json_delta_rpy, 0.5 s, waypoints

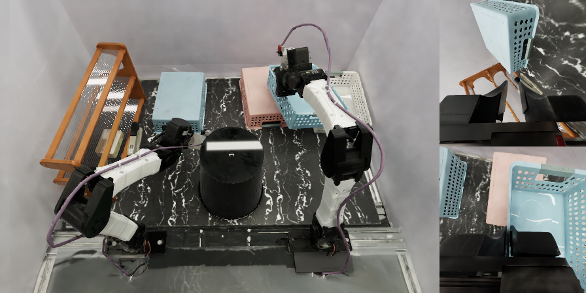R 500 -203 188, 68 17 -71, 20 -98 -4, 6. L 371 201 133, 81 2 -59, -59 0 -81, 25. Camera -180 4 940, 51 2 -86, -1 -100 -2

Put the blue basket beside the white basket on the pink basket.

{"right": {"position": {"x": 56.7, "y": 54.9, "z": 22.3}, "rotation": {"roll": -1.8, "pitch": -7.6, "yaw": -1.1}, "grip": 0.00}, "left": {"position": {"x": 0.2, "y": -0.1, "z": 0.3}, "rotation": {"roll": 0.0, "pitch": -0.1, "yaw": 0.0}, "grip": 0.29}}
